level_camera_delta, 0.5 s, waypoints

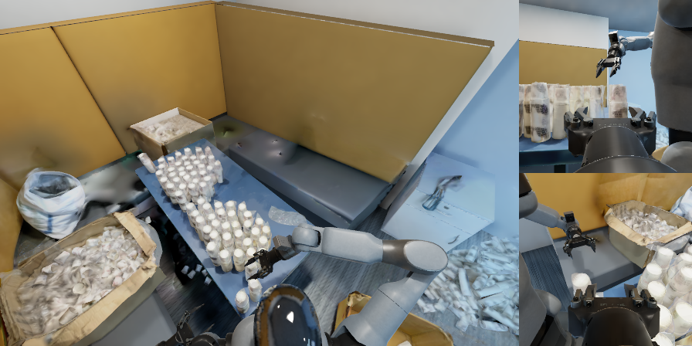R -44 931 313, -73 65 -20, -26 1 97, 53. L -200 1016 179, 78 -10 61, 62 0 -79, 82. Camera 1143, 0 73 68, 100 0 0

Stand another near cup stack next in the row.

R433500597503522485501 L500500500500500500501
